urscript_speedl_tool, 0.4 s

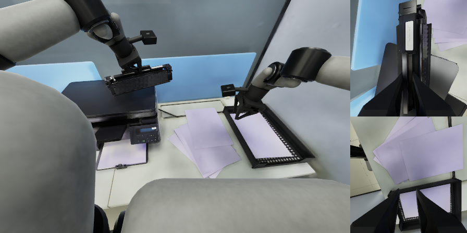R 244 347 345, -21 98 2, 12 1 99, 32. L -142 217 460, 21 88 42, 42 31 -85, 18. Base. Camera 577, 0 72 69, 100 0 0

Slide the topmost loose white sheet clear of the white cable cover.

speedl(in_tool([0.000, 0.000, 0.000, 0.00, 0.00, 0.00]), a=5) # right
rq_move(163) # right
speedl(in_tool([0.000, 0.000, 0.000, 0.00, 0.00, 0.00]), a=5) # left
rq_move(255) # left
set_base([0.038, -0.032, -0.026])
